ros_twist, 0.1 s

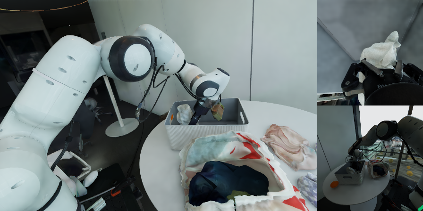R 614 231 73, -33 40 -85, -82 -58 4, 87. Camera 188 -392 556, 36 85 -40, 87 -46 -20

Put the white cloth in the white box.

twist: {linear: {x: -0.011, y: 0.009, z: -0.008}, angular: {x: 0.10, y: 0.06, z: 0.18}}
gripper: {position: 0.088}
